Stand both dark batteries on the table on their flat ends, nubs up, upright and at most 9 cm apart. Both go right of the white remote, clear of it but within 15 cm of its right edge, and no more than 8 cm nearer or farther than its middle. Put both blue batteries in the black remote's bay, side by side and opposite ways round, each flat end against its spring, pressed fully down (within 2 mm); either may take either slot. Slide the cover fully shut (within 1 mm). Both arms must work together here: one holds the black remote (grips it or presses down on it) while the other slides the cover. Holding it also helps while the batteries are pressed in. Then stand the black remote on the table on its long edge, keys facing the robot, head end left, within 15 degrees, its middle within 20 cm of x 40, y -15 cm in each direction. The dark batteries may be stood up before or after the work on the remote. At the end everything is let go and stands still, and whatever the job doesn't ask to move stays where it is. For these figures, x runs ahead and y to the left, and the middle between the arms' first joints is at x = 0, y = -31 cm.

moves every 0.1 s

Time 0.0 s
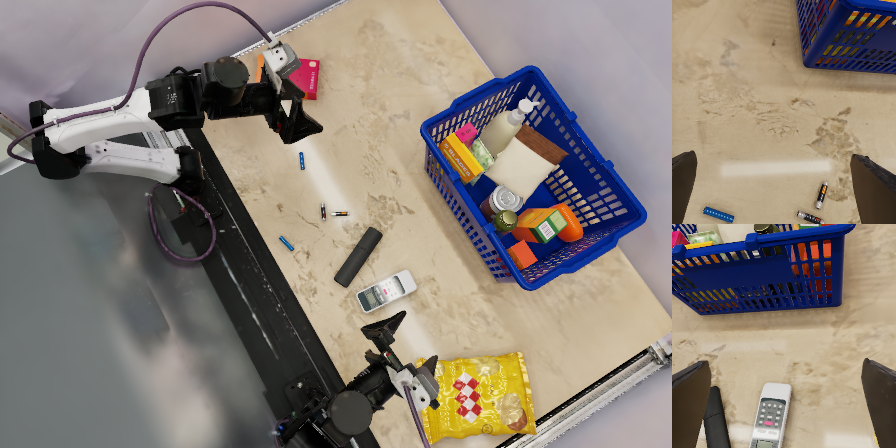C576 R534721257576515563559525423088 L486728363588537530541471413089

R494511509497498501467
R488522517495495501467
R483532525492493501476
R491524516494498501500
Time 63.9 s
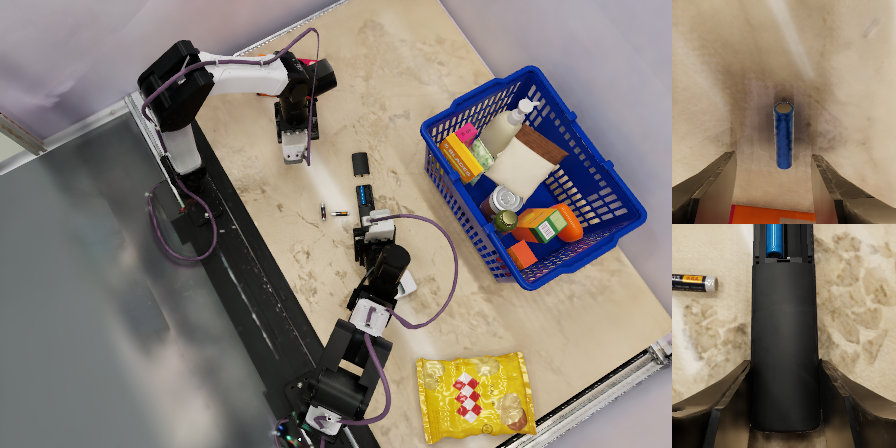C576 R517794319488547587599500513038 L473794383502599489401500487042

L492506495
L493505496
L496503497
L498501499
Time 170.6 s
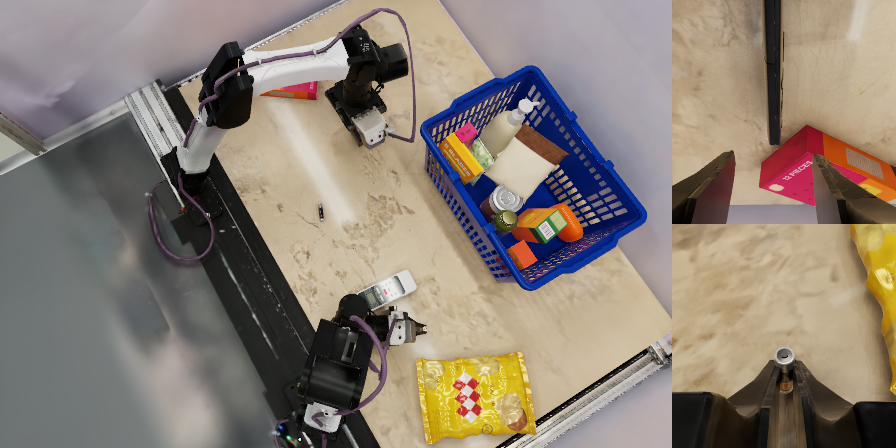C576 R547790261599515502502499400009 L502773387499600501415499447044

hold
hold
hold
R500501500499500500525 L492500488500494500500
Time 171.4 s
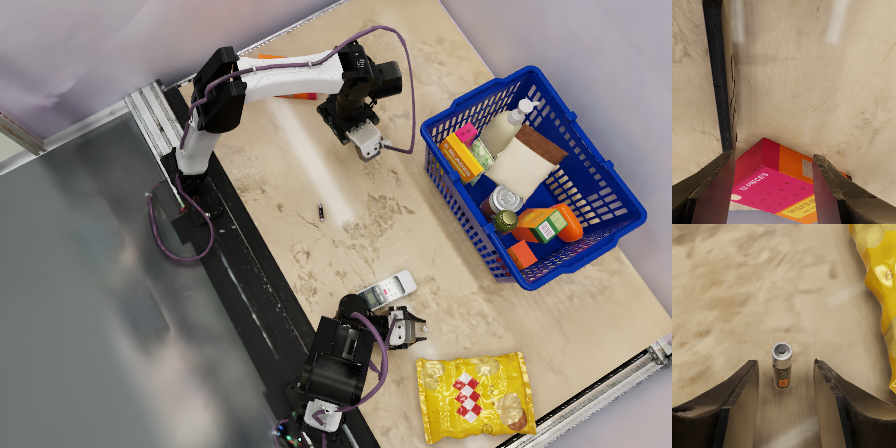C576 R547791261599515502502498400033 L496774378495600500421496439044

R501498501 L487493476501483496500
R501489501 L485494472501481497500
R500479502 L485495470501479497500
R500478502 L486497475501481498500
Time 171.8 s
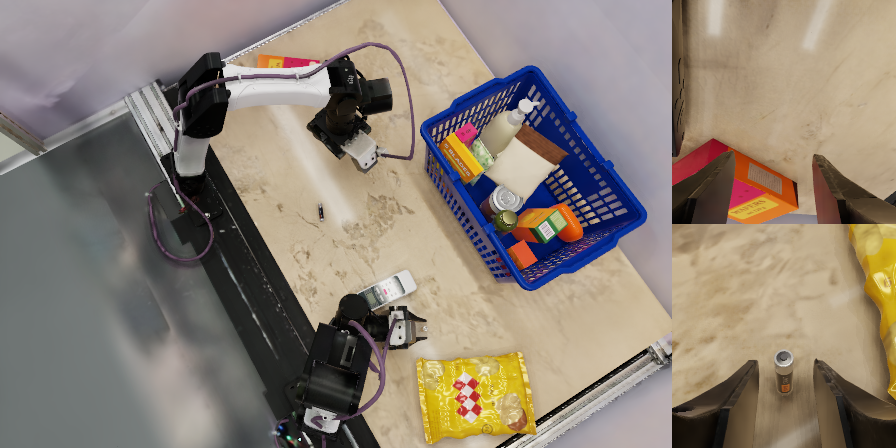C576 R547787261599514502502501400033 L491773369496600500431497428044

R500476500 L485495471501481497500
R500480497496500501500 L484495469501479496500
R499486496494500502500 L485497474501482497500
R498479493495499505500 L492496483501466497500
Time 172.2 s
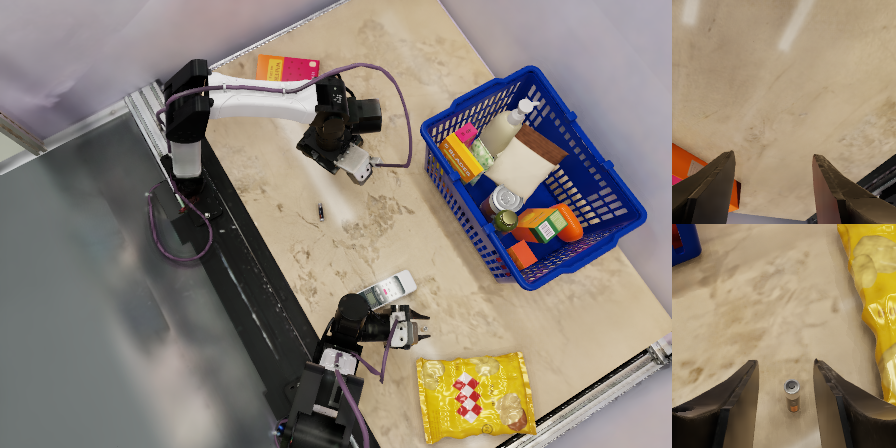C576 R547779262599513503502504400033 L485772359496600500443498418044

R497475488494498509500 L501497495501450497500
R495475477494497517500 L503499500501436498500
R492480469493496523500 L505499502501429498500
R488495461488494530500 L507499503501425498500
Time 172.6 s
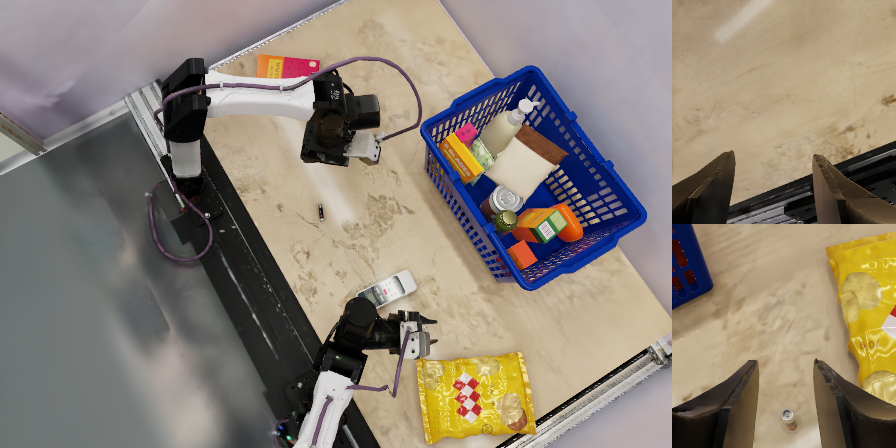C576 R548766259598518504502511401033 L484772358497600500484499401044

R484506457485492535500 L508500502501424498500
R481507456486491537500 L509501502501423499500
R478507459488490537500 L509501502501423499500
R475509463490488537500 L509501502501422499500
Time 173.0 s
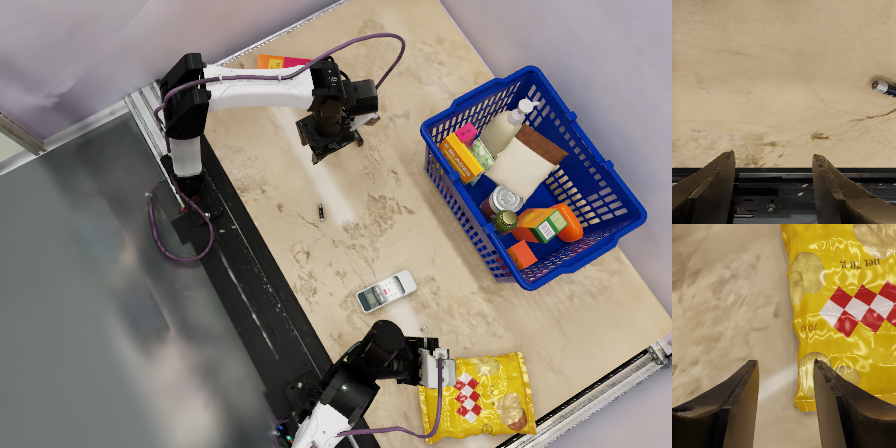C576 R548759244589545503501505400033 L484772358498600499558501419044

R474509466491487537500 L507501502501422499500
R474508469493486537500 L506508490500436499500
R474505472495485535500 L507512478499449499500
R475505475496485535500 L510516469498461498500
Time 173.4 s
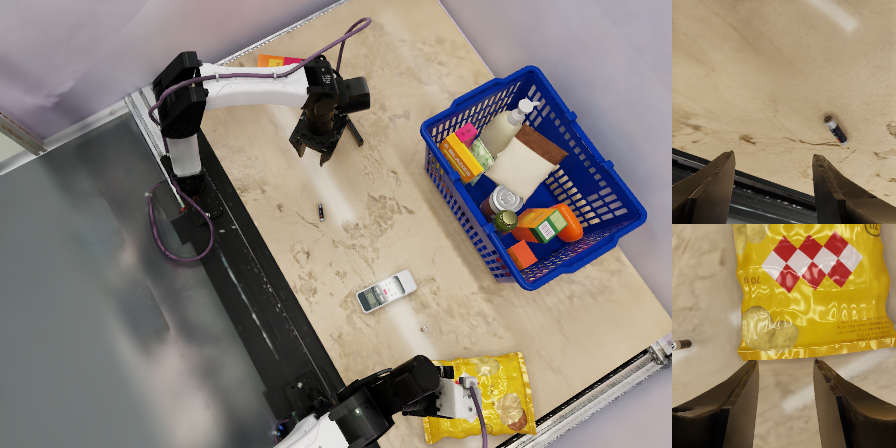C576 R545758231572569502503500400033 L483775355496600498593503464044

R475507477497484534500 L513519464497467498500
R476506479498485532500 L513519464497471498500
R478505483499486527500 L513516470497474497500
R480503487500487523500 L513512476498477496500
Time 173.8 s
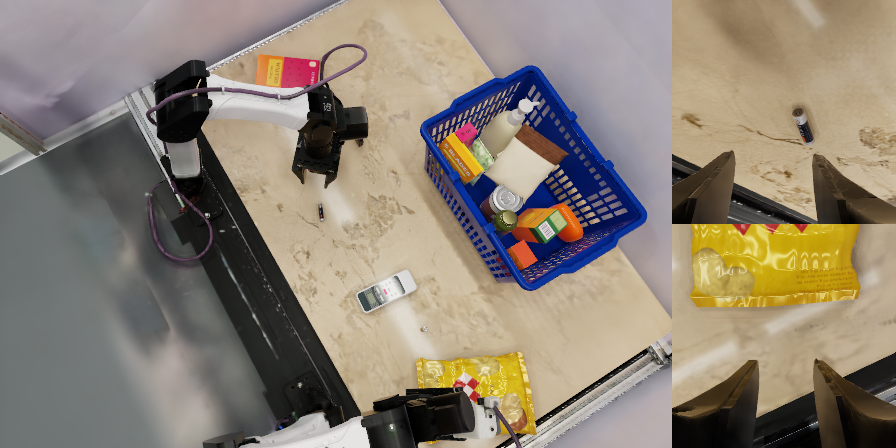C576 R542760222548587502508497400033 L484781343495600493599504488044

R484501495501488515500 L512506486499483496500
R487500496502490512500 L511504489500486496500
R489498496502492510500 L510503491500488497500
R492497494501494510500 L506505490500489498500
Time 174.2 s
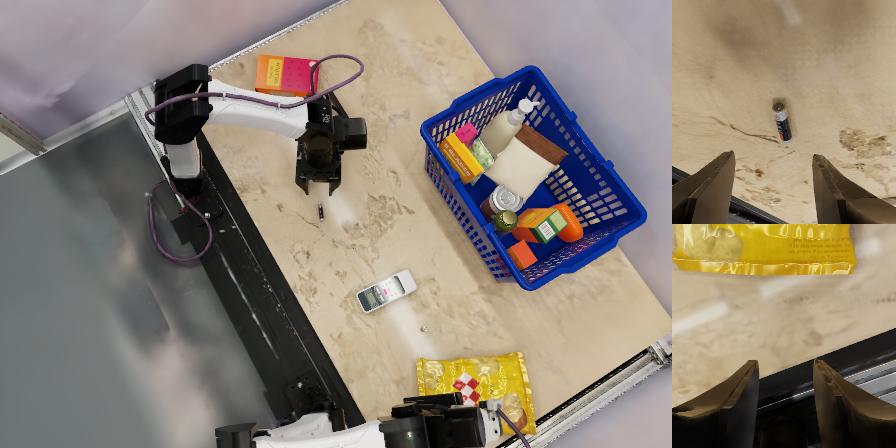C576 R539760219537593504515498401033 L486784339498600491600502500044

R493497495501495509500 L505504491499490498500
R493498497501495508500 L505504492499491498500
R493498497501496507500 L505503493500492498500
R493497497501496507500 L505502493500493498500
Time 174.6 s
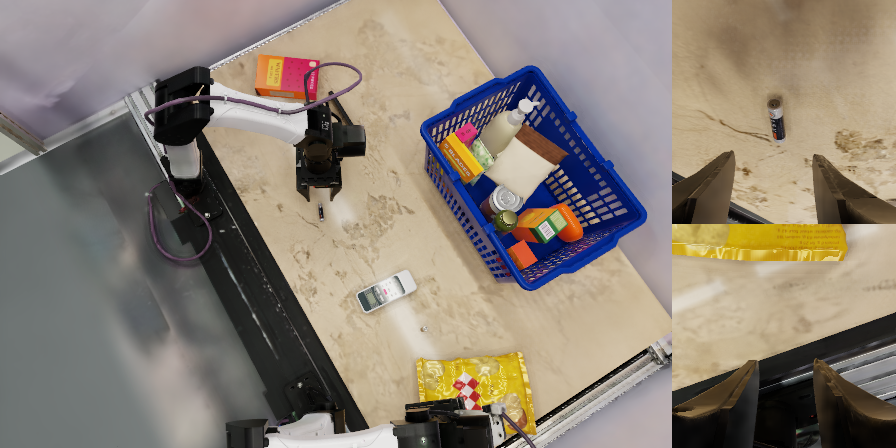C576 R538760217531595503517498401033 L486785337498599490600503507044

R494498497501496507500 L505502493500494498500
R494498498502497505500 L504501496500495498500
R495498501502497503500 L503500499500496498500
R495498503502498502500 L503500500501497498500
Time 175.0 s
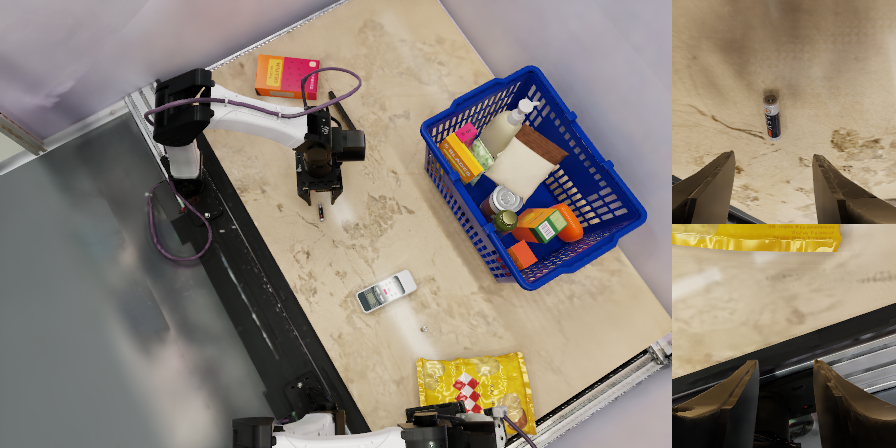C576 R538760215526596502518498402033 L487786335499599489599502511044

R496497504502498501500 L502499501
R497497504502498501500 L502498501
R497497503502498501500 L502498501
R497498503 L501499501
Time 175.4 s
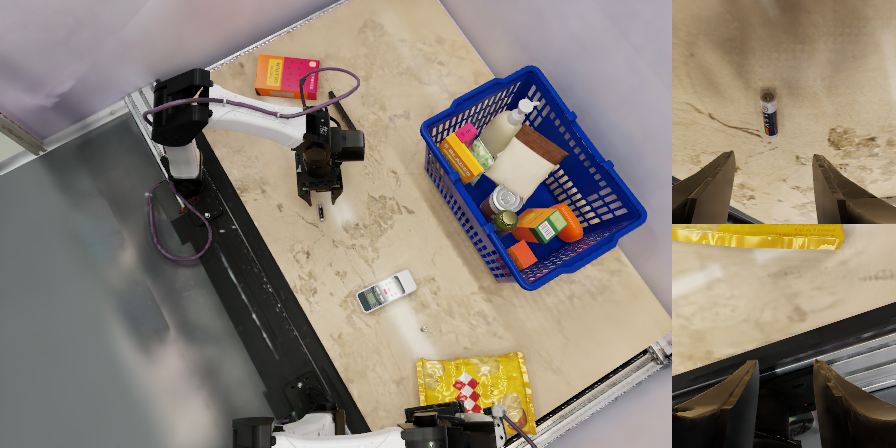C576 R537760215526597503519498402033 L487786334500599489599501512044

R498498502 L501500501
R499499502
R500499501
hold
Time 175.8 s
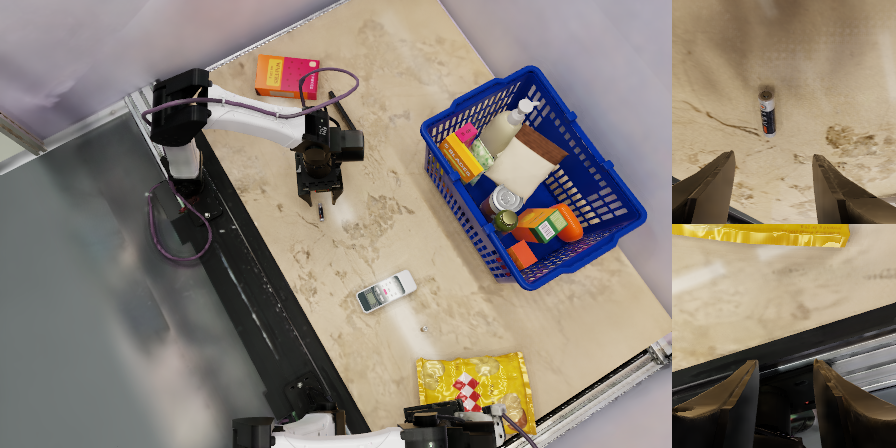C576 R537759216525597505520500402033 L488786334501599489599500513044

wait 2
L499505499492500500500
L498510498483500499500
L497516497478499498500
L499518497476500498500
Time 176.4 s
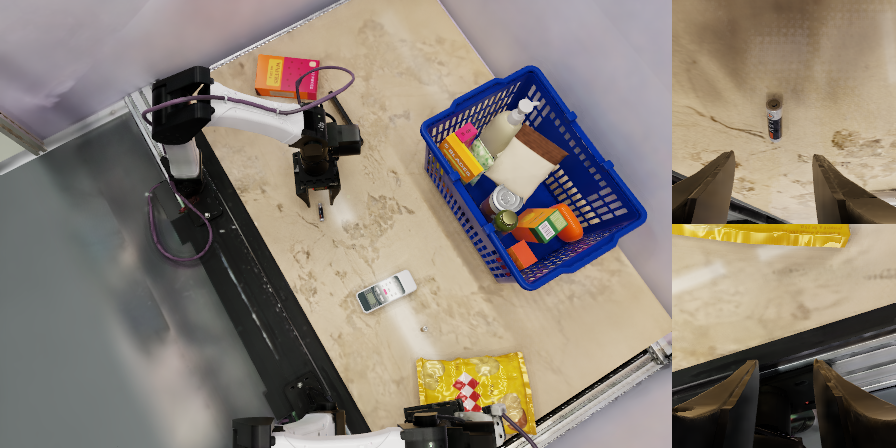C576 R537759216525597505520500402033 L486788334502598479599501515044

L502516494479501497500
L504514493484503497500
L503513494489503498500
L502512496493502498500
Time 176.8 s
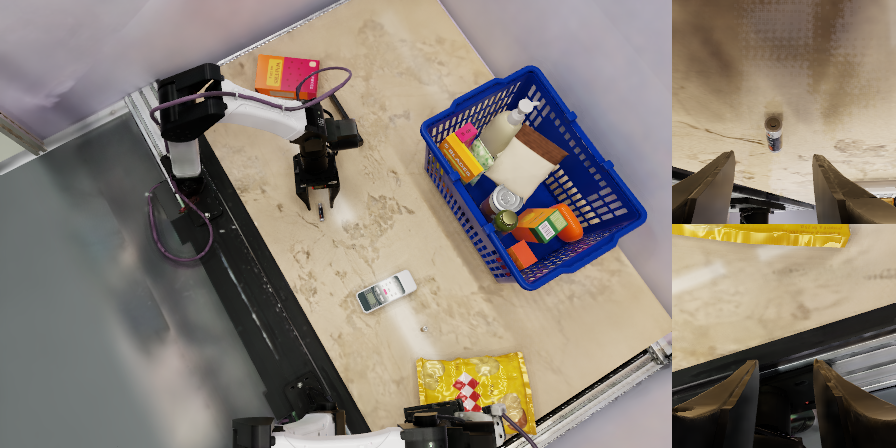C576 R537759216525597505520500402033 L487792333504594467599501514044

L501513498495502499500
L499511499496501500500
L500511500496501501500
L500511500496501501500
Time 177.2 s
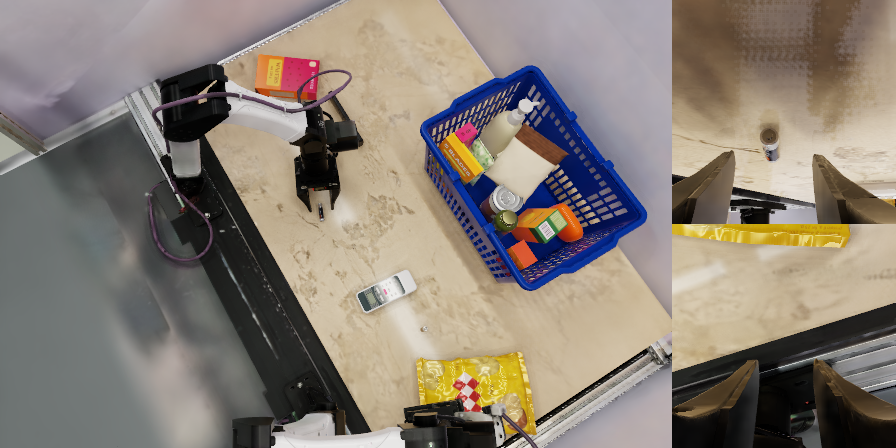C576 R537759216525597505520500402033 L487794333505594466599499514044

L499510500496501502500
L498509500497501502500
L498506500497500501500
L498506500497500501500
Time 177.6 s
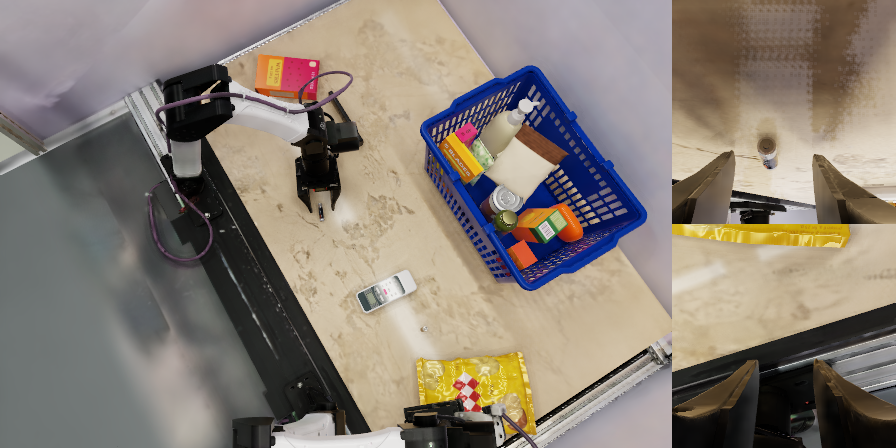C576 R537759216525597505520500402033 L487795333505594466599500513044

L498505500497500501500
L498504500497500501500
L499504500497501501500
L498504500
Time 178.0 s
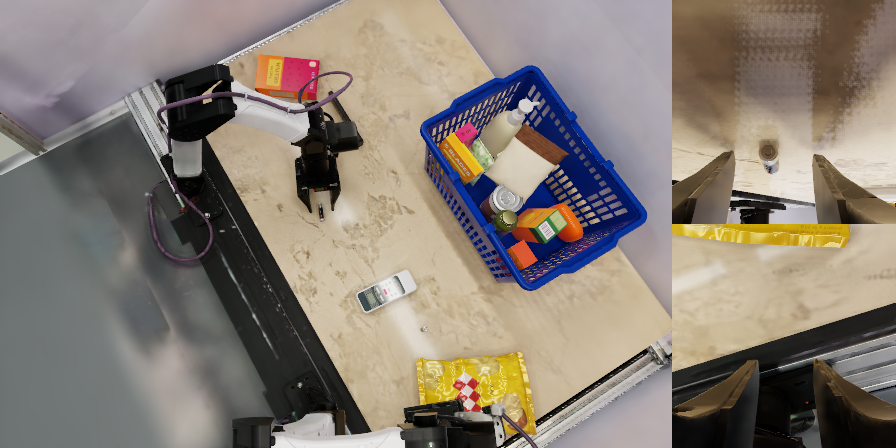C576 R537759216525597505520500402033 L487796333504593464599500514044

L498502500
hold
hold
hold
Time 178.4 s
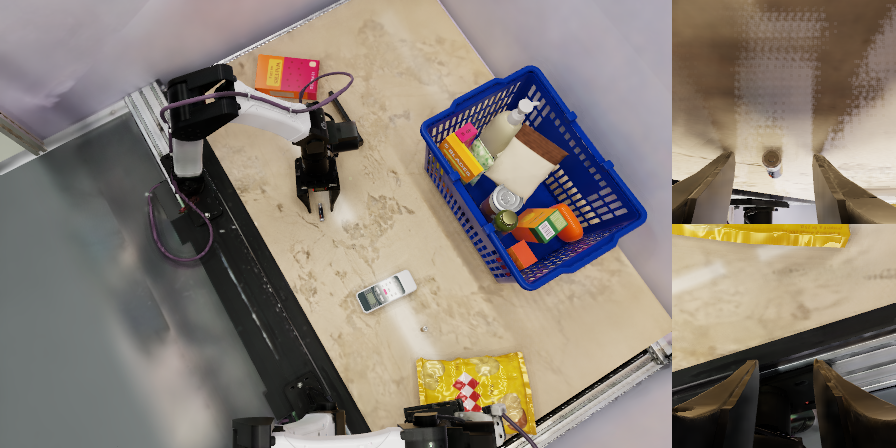C576 R537759216525597505520500402033 L486797333504593463599501513044

hold
L500499500500499500460
L500499500500499500460
L500499500500499500467
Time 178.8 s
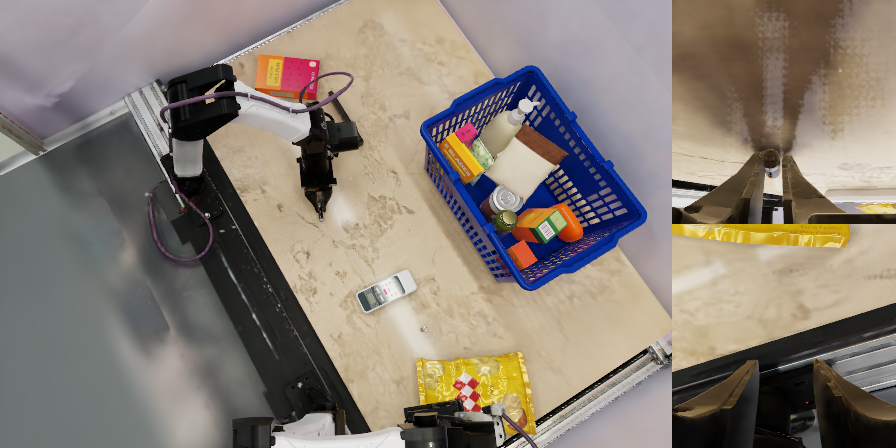C576 R537759216525597505520500402033 L486797333504593463599501512009

L500499500500499500491
L500499500500499500491
L500499500500499500491
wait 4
L501485501
L501471501
L505461494505504499491
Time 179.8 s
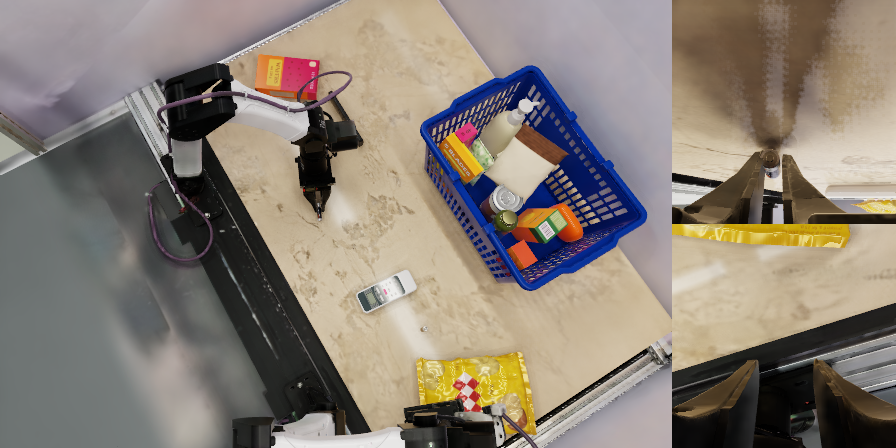C576 R537759216525597505520500402033 L486794332504593463599501513009

L511456488510508497491
L517465480515513496491
L515478474519516497491
L514487474522517498491
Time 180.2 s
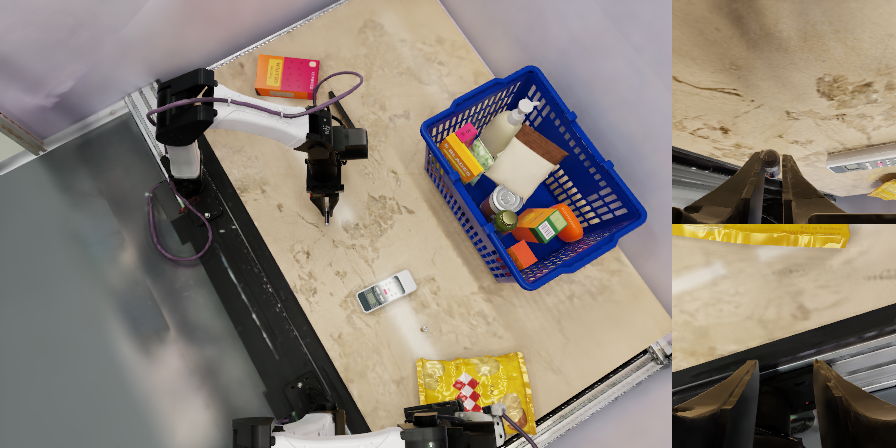C576 R537759216525597505520500402033 L492783326506596472600494500009

L515491477524516498491
L517495479525515498491
L518498481526515498491
L518498482526515497491
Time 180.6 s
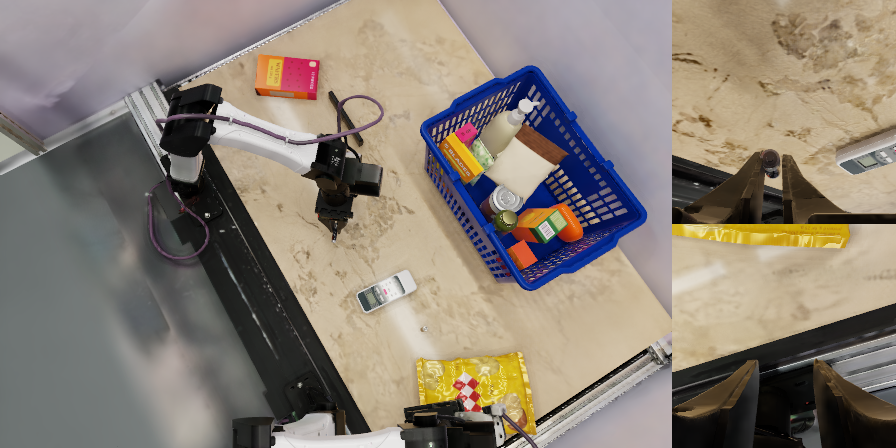C576 R537759216525597505520500402033 L497780316507599490598491482009

L519497482526516496491
L519497482526516494491
L520497481526517493491
L520497482527517492491
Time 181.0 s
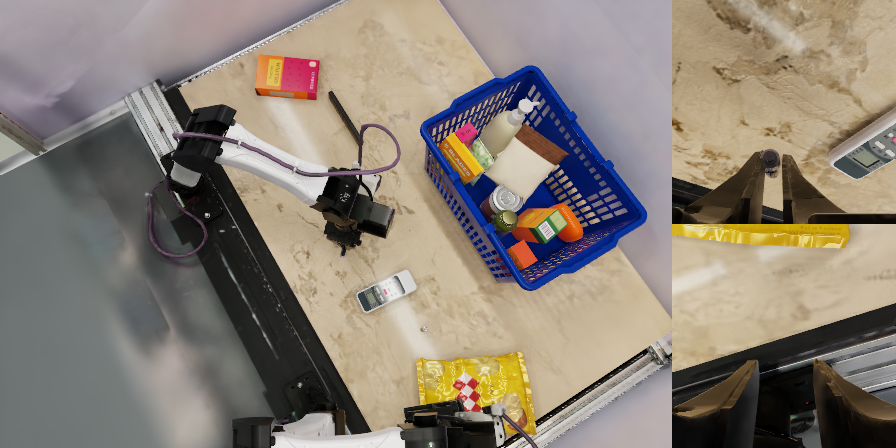C576 R537759216525597505520500402033 L503778307513599507593490465009

L521497482527518491491
L522497482527518490491
L522497482526519489491
L523498482526519487491
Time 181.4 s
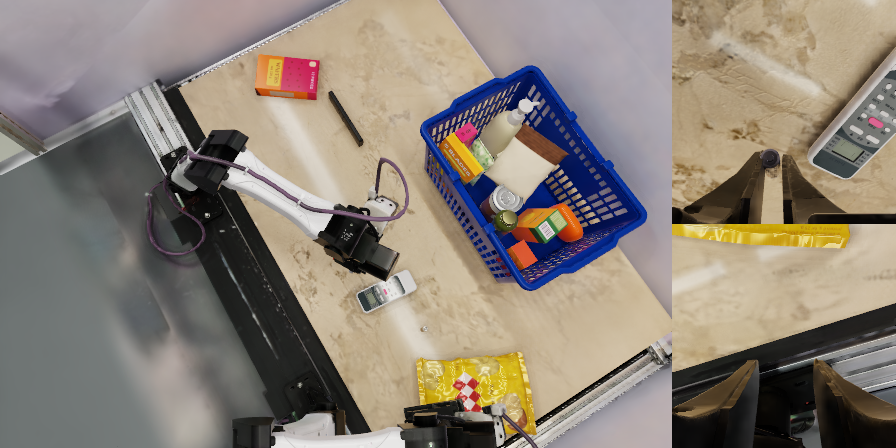C576 R537759216525597505520500402033 L509777298524594522585490449009

L524498481525519486491
L526498480525519484491
L529497477524519482491
L532497476522520480491
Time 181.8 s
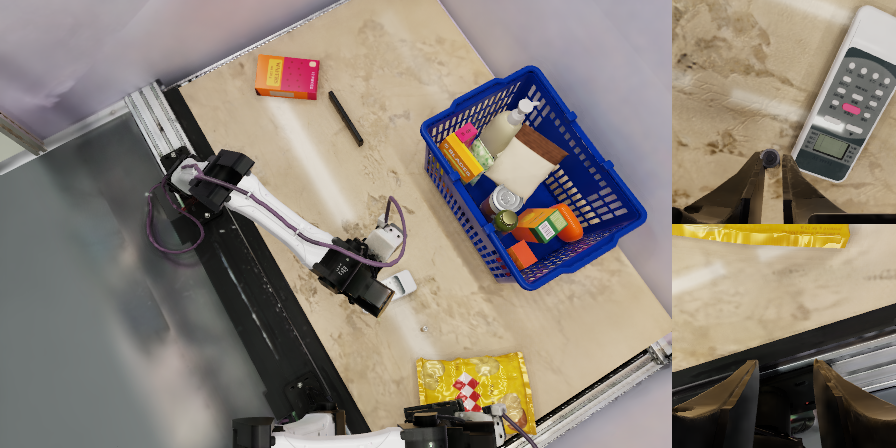C576 R537759216525597505520500402033 L512779291538586533574493433009

L534496473521520478491
L536495472519520477491
L536495470519519476491
L535497470519519476491
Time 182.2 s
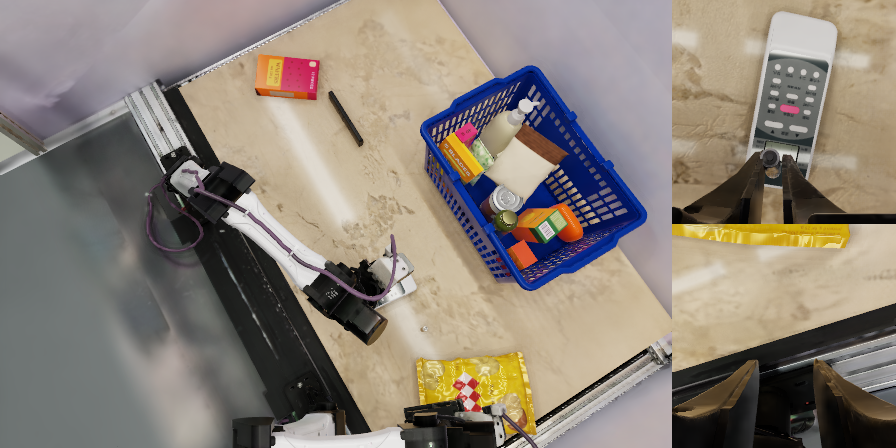C576 R537759216525597505520500402033 L520778282558574534558491419009

L533500470519519476491
L531502470519518476491
L531501470518517476491
L527497476514512480491
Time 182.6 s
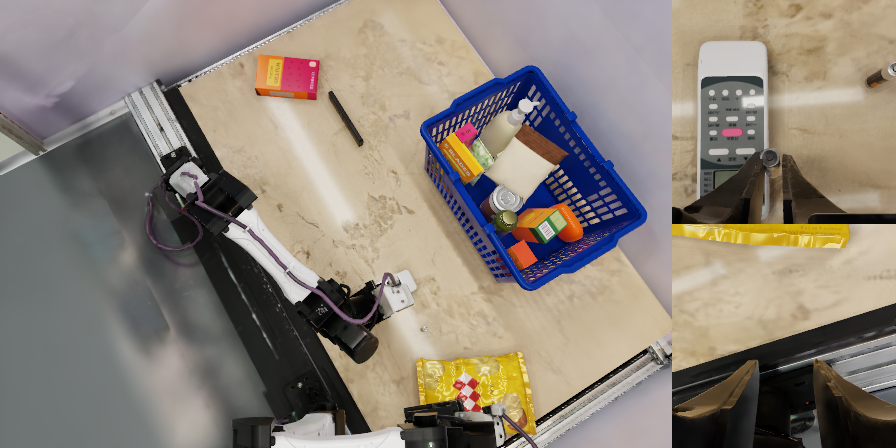C576 R537759216525597505520500402033 L526781275575559530540495409009

L524497478512510481491
L521497481511508483491
L518500482510507484491
L514502483509506486491
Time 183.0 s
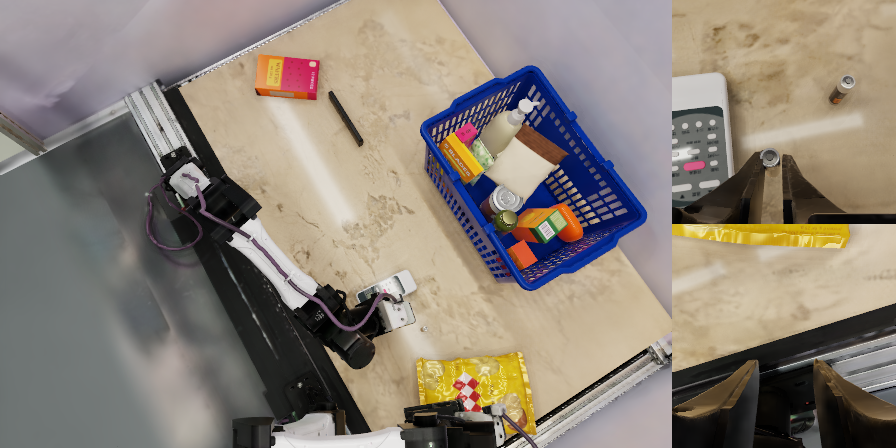C576 R537759216525597505520500402033 L531781270584548525530497405009

L510501486507504489491
L507501491506502491491
L505502494504500492491
L503506496504499493491
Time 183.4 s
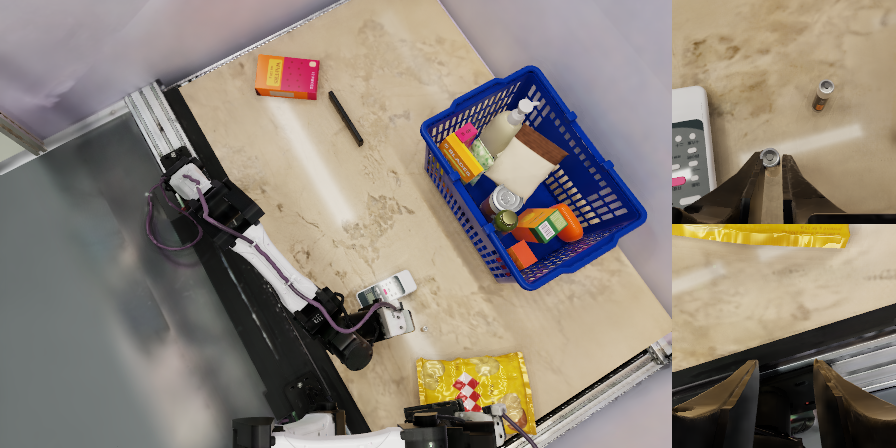C576 R537759216525597505520500402033 L533782268587544523526498404009

L502510496504498495491
L502511496504498495491
L501508496504498495491
L501503496503498495491
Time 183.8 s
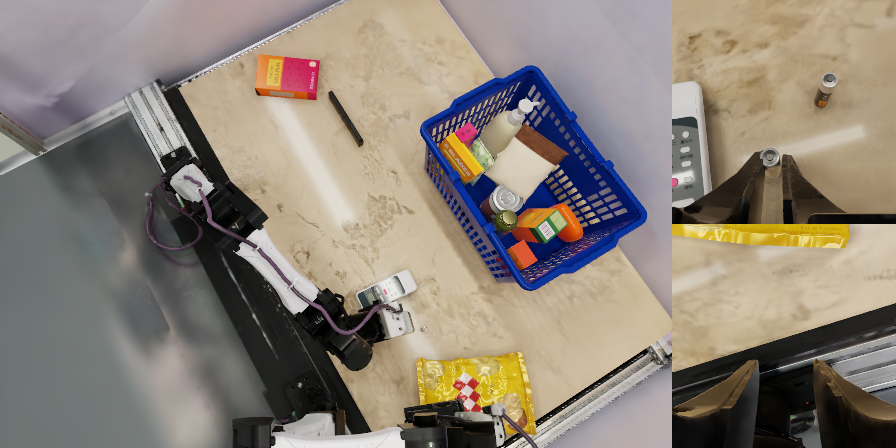C576 R537759216525597505520500402033 L533785268587543523526499403009

L500500497503498495491
L500500497503498495491
L500500497503498496491
L500500497503498496491
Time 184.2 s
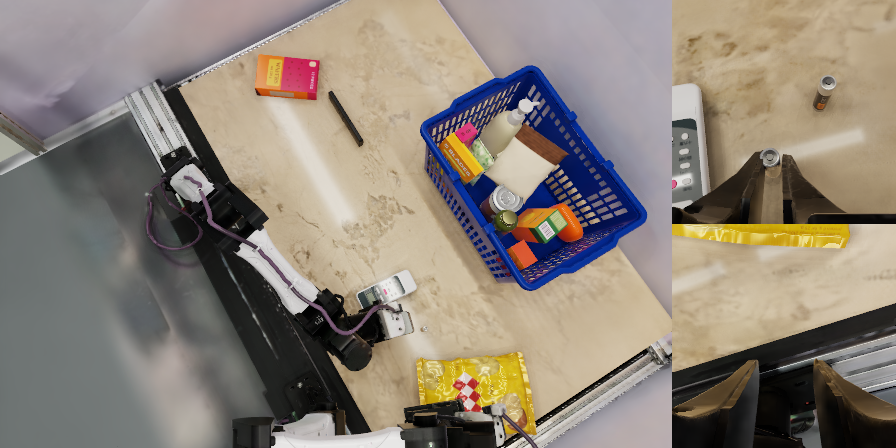C576 R537759216525597505520500402033 L533785268588542524527499404009

L499500497503499496491
L500500498502499497491
L501498499
L502498501
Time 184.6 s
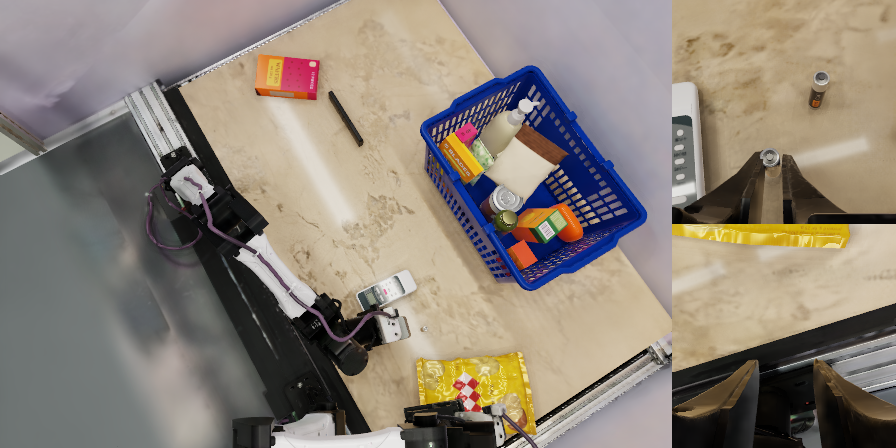C576 R537759216525597505520500402033 L533785267589539525527501404009

L502499502
L501500501
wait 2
L501504500
L501507500
L501509500
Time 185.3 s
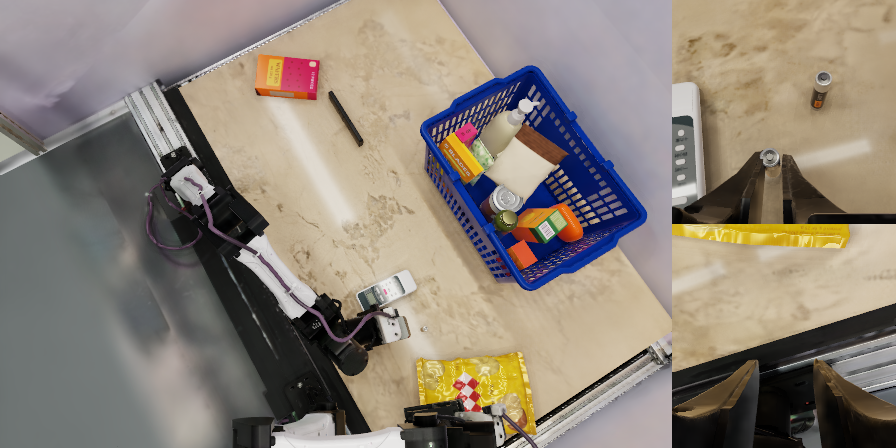C576 R537759216525597505520500402033 L533786267589538526528501404009

L501509500
L501509501
L501508501
L500510501
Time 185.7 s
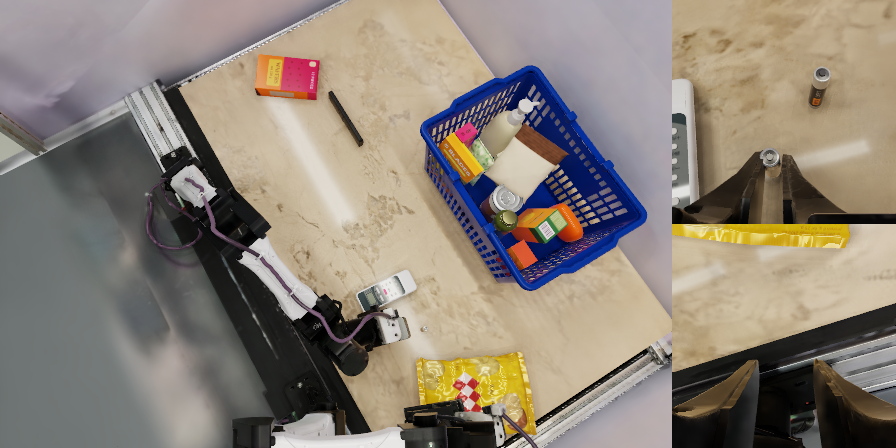C576 R537759216525597505520500402033 L533787266589538526528500404009

L499510502
L499509502
L498509503
L498509503
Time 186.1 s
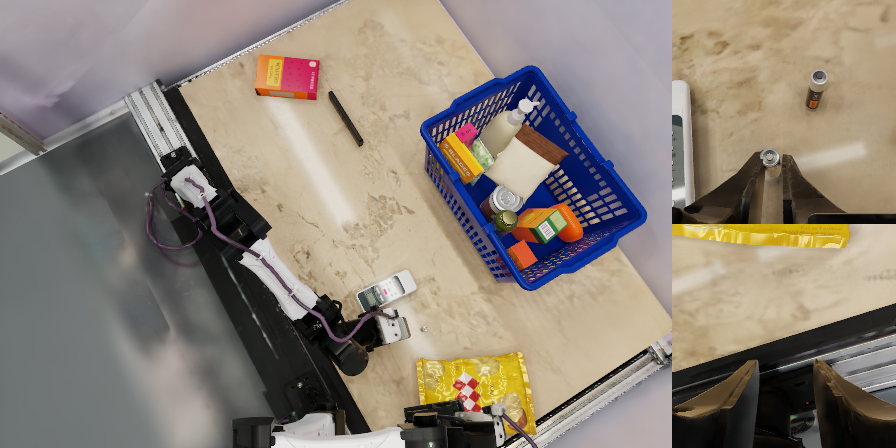C576 R537759216525597505520500402033 L534787266589537525528499404009

L498510503
L498510503
L498509503
L497509503
L497509502502501503491
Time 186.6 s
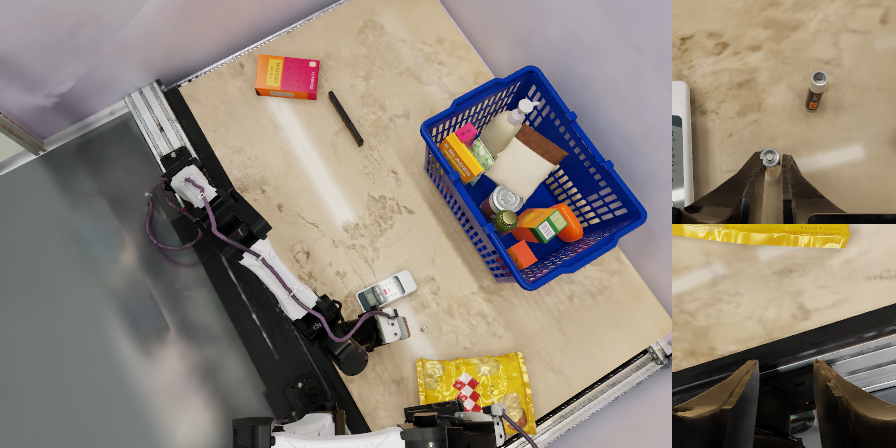C576 R537759216525597505520500402033 L534787266589537526528498404009

L496509502502501503491
L496509501502501503491
L496508501502501503491
L498505501502501503491
L499501501502501503491
L499501501502501503491
L499500499501501503491
L499500499501501503491
L499500499501501502491
L499500499501501503491
L499500499501501503491
L499500498501501503491
L499500498501501503491
L499500498501501502491
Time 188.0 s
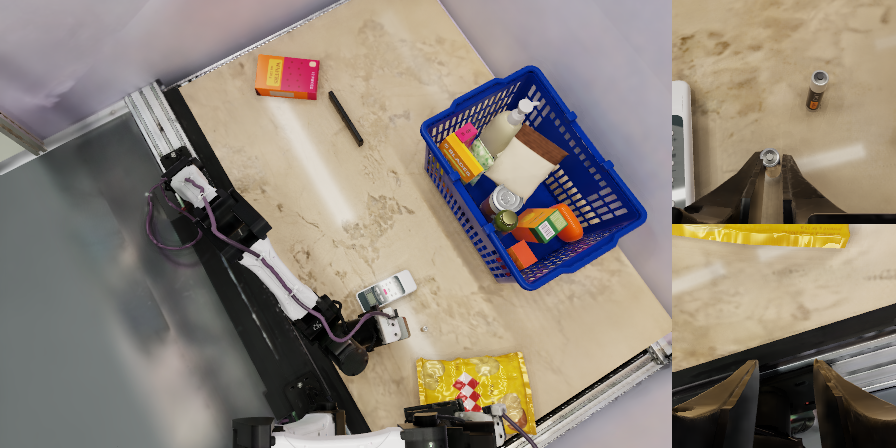C576 R537759216525597505520500402033 L534787266589537526528499404009

hold
hold
hold
hold
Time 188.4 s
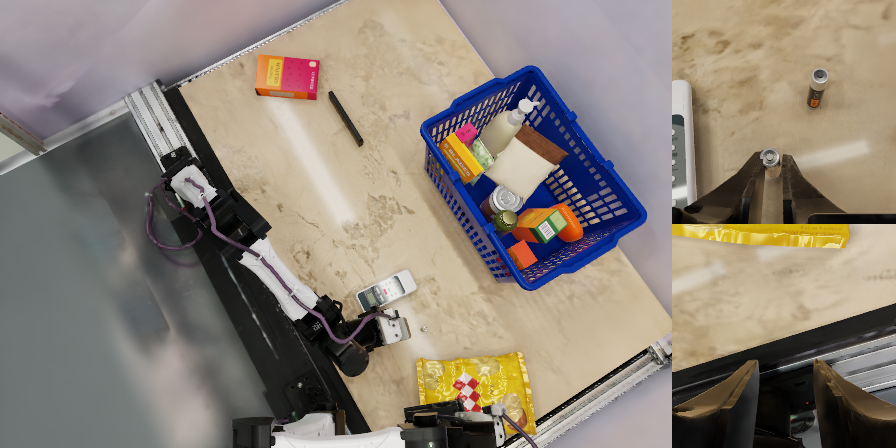C576 R537759216525597505520500402033 L533787266589538526528500404009

hold
hold
L501500500499500499525
L501500501499500499525
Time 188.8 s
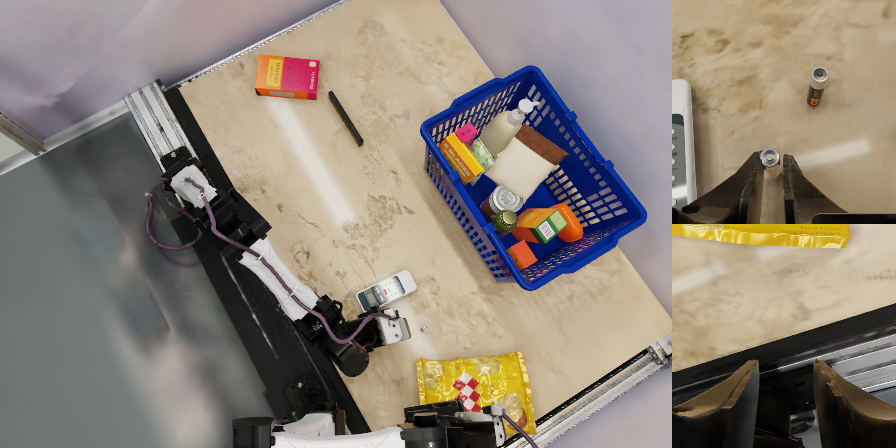C576 R537759216525597505520500402033 L533787266589538526527501404010

L501500501499499499522
L503490500498498496500
L505473499496498494500
L505463499497498494500
L505454499497498494500
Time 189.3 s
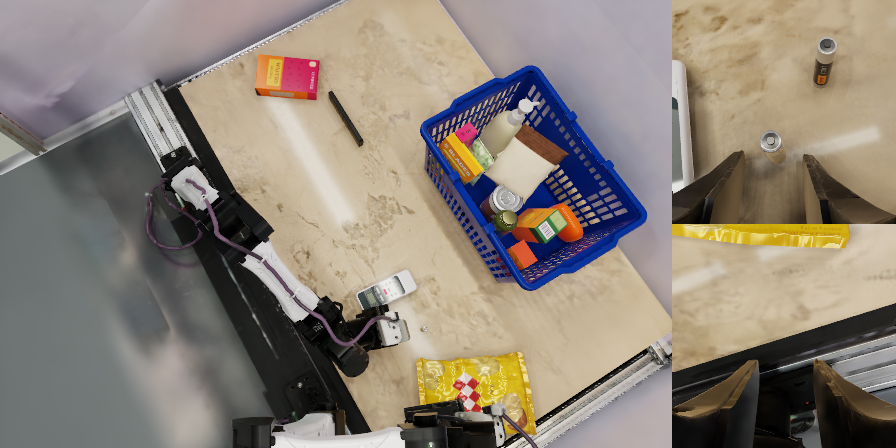C576 R537759216525597505520500402033 L532792267587542526526505404033

L505444499496498494500
L504432500496498493500
L503420501494498492500
L505421498492498490500
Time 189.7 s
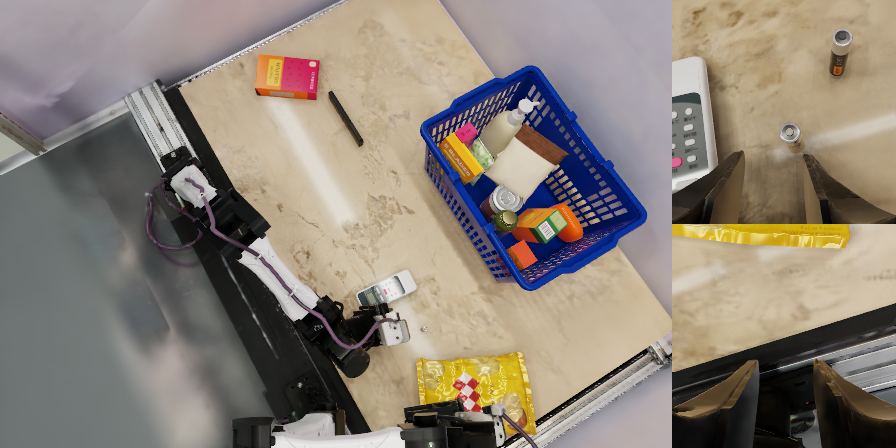C576 R537759216525597505520500402033 L530791269585545528525512404033

L509426495490497488500
L496425503490498488500
L482423513491498489500
L483428513491498489500
